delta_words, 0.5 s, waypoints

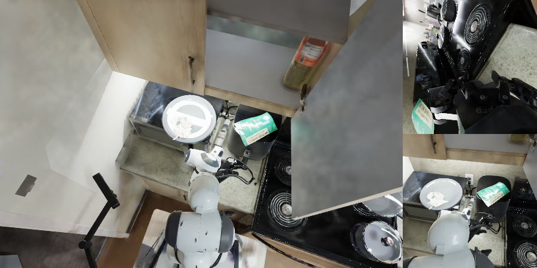R 217 1277 373, 84 55 -6, -54 81 -24, 63. Camera 1474, 0 91 42, 100 0 0

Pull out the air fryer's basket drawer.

R left 27 down 47 near 2 tipaway 1 cw 11 tipleft 28 close 1
